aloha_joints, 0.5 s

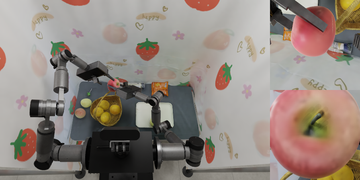R joints 139 -111 -100 -101 28 88 22, 435 69 346, 55 78 -32, 51 -61 -61, 78. L joints 127 -107 -68 -63 -56 -91 12, 425 111 413, 2 -49 -87, 0 87 -49, 92. Camera -94 -43 1296, 46 -3 -89, -2 -100 2
[2.215, -1.861, -1.180, -1.103, -0.971, -1.584, 0.204, 0.99, 2.430, -1.940, -1.752, -1.764, 0.494, 1.534, 0.379, 0.84]

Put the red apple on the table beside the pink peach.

[2.284, -1.908, -1.209, -1.147, -1.016, -1.479, 0.242, 1.00, 2.430, -1.940, -1.752, -1.764, 0.494, 1.533, 0.379, 0.41]
